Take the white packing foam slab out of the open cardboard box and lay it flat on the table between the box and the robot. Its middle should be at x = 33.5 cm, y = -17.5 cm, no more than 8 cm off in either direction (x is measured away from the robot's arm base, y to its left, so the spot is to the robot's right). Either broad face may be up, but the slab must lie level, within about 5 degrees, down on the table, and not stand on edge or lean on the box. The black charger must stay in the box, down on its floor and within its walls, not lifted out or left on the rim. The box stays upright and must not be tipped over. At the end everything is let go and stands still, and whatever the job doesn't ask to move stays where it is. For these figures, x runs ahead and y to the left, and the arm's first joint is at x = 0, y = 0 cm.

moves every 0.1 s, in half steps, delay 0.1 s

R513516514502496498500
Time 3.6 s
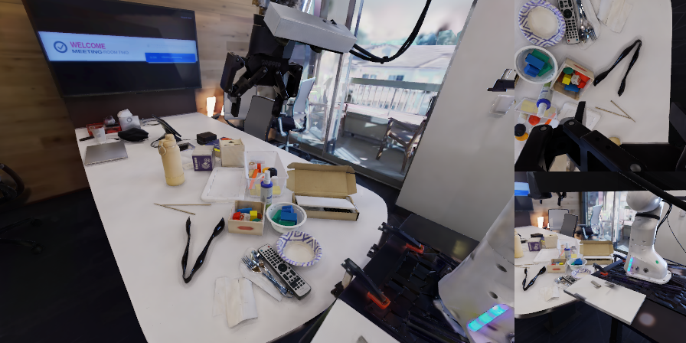C528 R496531357480597514412489454088e608439287

R525532528504494497500
R539548546505488495495
R550558560505486495495
R553562568507484495500
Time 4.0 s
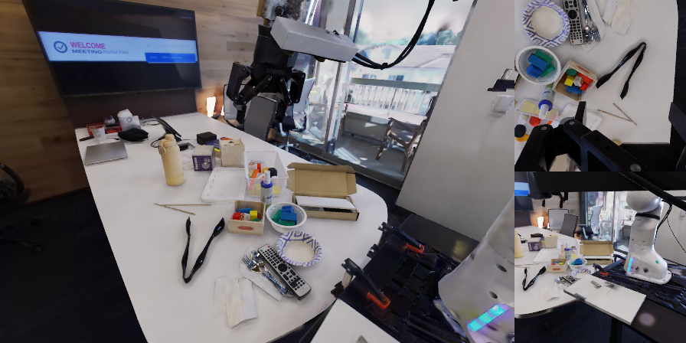C528 R499535360482597514413491451085e608438288

R553564570507484493500
R553564568507482493500
R553562566505482493500
R553562566504482491494
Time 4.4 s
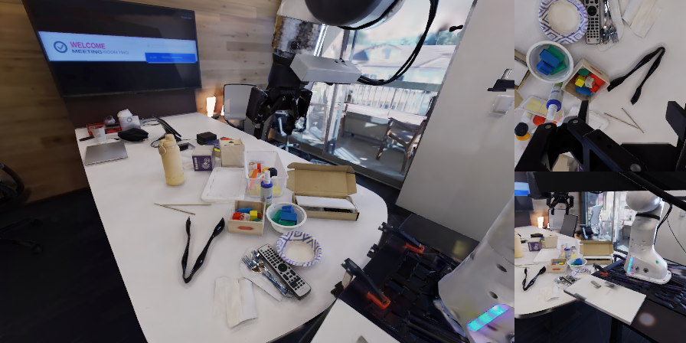C528 R507545368484598514417495445083e606438292

R553564566504482491494
R551564566504482491494
R549564566502480491500
R551566566501480492500
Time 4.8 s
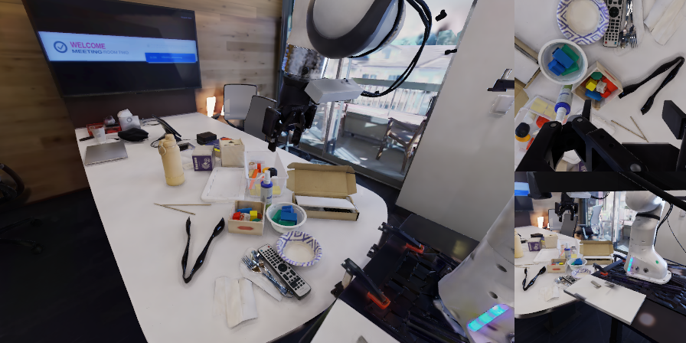C528 R515554376487598514421499438077e602437298

R549566566501480492500
R551566566501478492493
R549568566501478492493
R549568566499478492494
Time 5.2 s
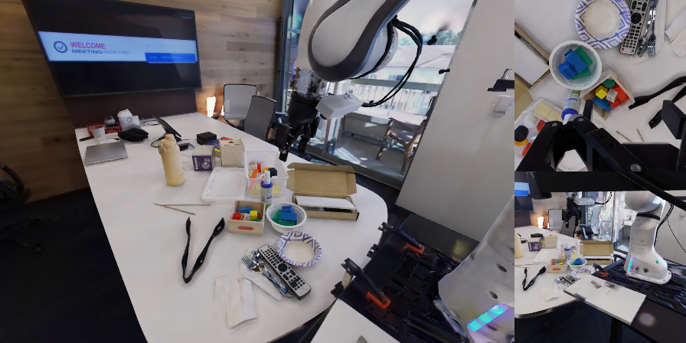C528 R522564384491599512428501431073e598437306

R549568566499478492496
R547568569499476492495
R544566571499476494500
R542566574499476494495
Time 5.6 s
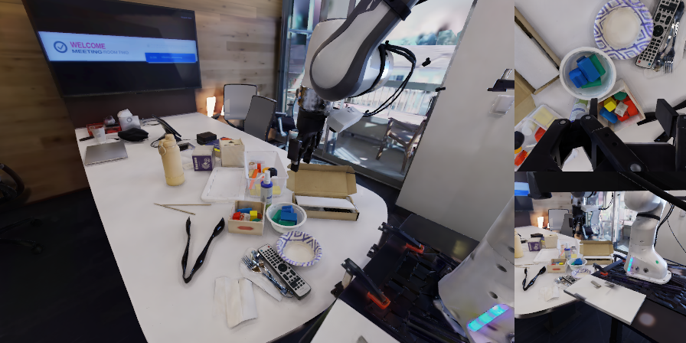C528 R530575391493599509435502424065e593438315

R540568574501476496495
R540570574501476496500
R542572572504474497495
R542572572506472497495
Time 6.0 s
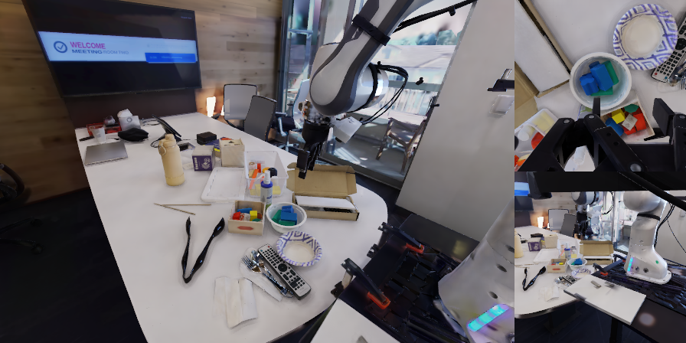C528 R537585399495600507444503417060e589440325

R542572572508472499500
R542574572512470500495
R542576572518468501495
R539572568520470500500
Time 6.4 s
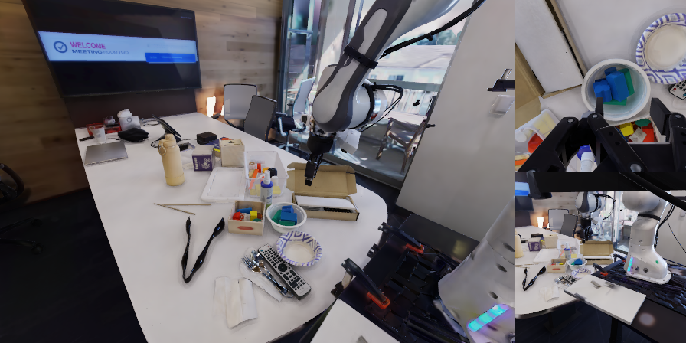C528 R544595407494599510456506410052e585445336

R539574566525468502500
R538576564529464501500
R530560553525472502500
R529562548528470495500
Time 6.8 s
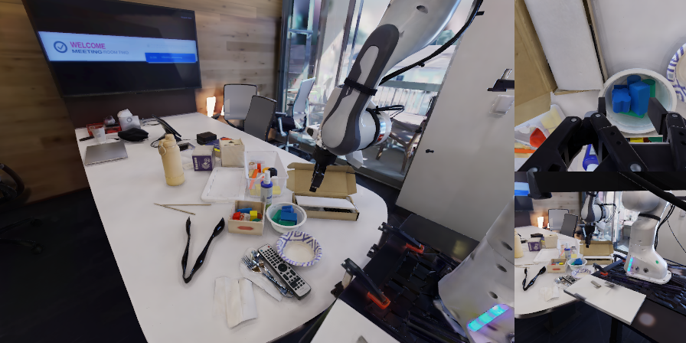C528 R550606414491597520470517406050e582451347

R527564550531468492500
R525566550534466484500
R520570545533468478500
R513558540527476479500
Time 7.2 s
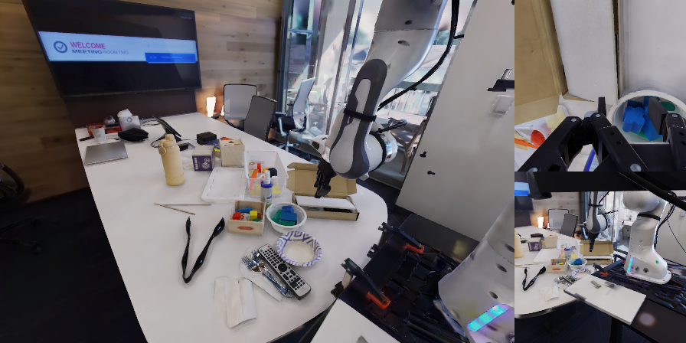C528 R555615419491594532484531406050e575460355

R507550539521486482500
R505540538516494487500
R506532535512498490500
R508526533511500492500
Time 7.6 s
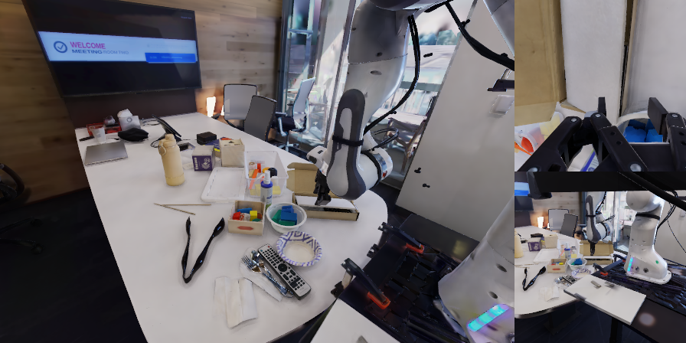C528 R557623421497592539494539408050e562470357

R508520531509500492500
R505518528509500492500
R505516526509500494500
R502516524509500494500
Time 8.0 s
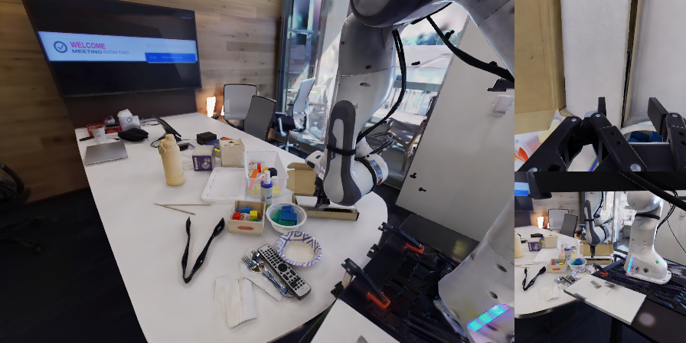C528 R558627422500591540494540409050e558475358

R504514524507500495500
R504508522508500497500
R502502522506500497500
R502498520506500499500
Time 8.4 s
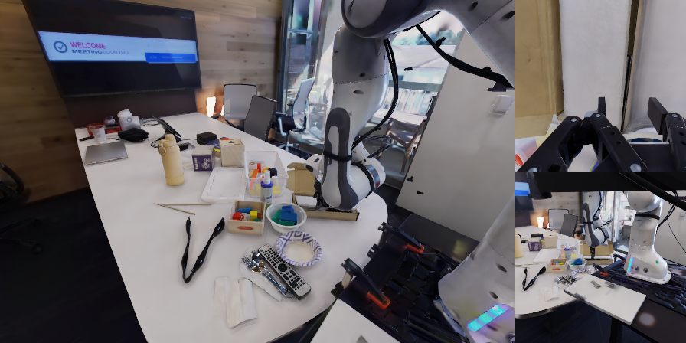C528 R558630423502591541495541409050e555478358

R500494520506500499500
R499494518506500499500
R499494516
R501496514
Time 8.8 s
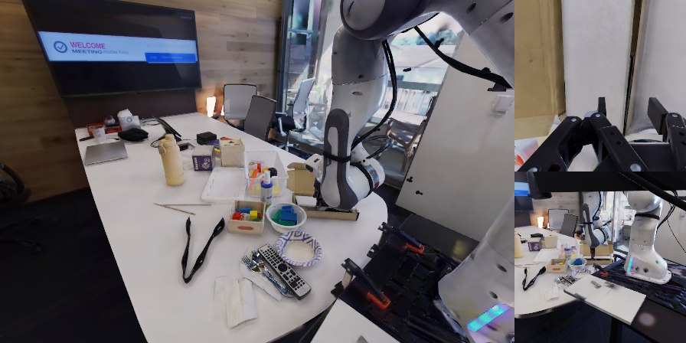C528 R558629424502591542495542409050e555478358

R499498508
R501500504
hold
hold
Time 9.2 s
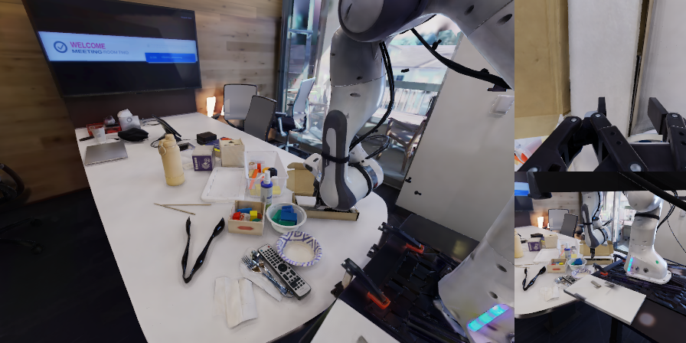C528 R558629425502590544495544410050e554479358

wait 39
R507510503
R512522508
R512538510
R510554512
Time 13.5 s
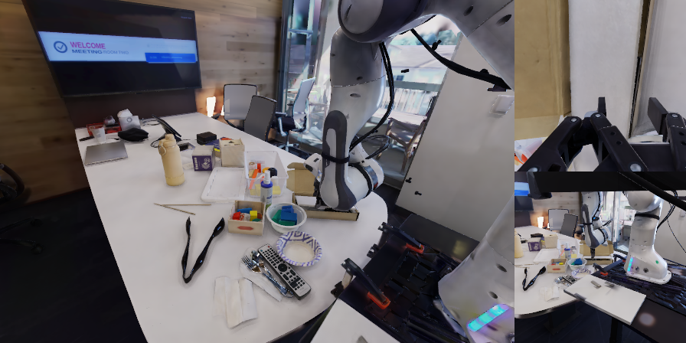C528 R559629426503590544495544410050e554479358

R503552518
R498544523
R495532529
R496524531
